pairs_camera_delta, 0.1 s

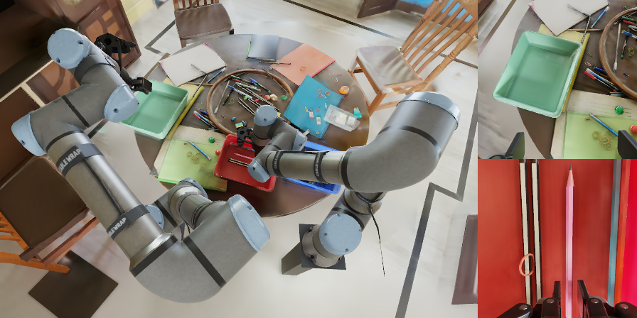R 86 -1 1144, -1 47 88, 29 -84 46, 19. L -331 -214 824, 2 1 100, 100 6 -2, 87. Camera 1017, 1 -48 -88

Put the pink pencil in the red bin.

R: position x=+0 y=-16 z=-29 grip=-1 | L: grip=+1
